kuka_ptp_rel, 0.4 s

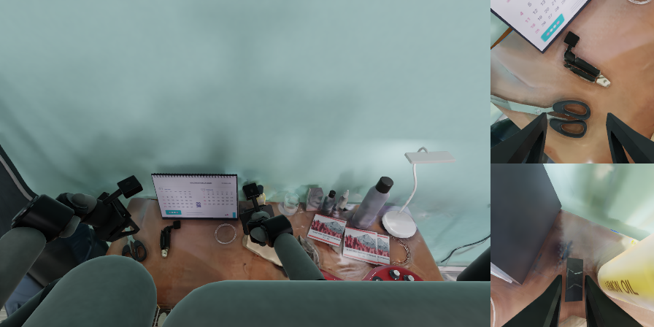R joints 18 -7 -24 -88 -16 36 1, 500 45 13, 63 24 -74, 36 -93 0, 19. L joints 39 65 38 -131 10 41 -62, 388 361 152, 28 -32 -91, -74 -67 0, 51. Torso joints 617. Base. Camera 63 61 714, 69 0 -72, 0 -100 0

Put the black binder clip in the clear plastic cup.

R: PTP_REL {A1 -0.13, A2 -0.09, A3 0.25, A4 0.20, A5 -0.01, A6 -0.43, A7 -0.03}
R: GRIP(7.1)
L: GRIP(51.8)
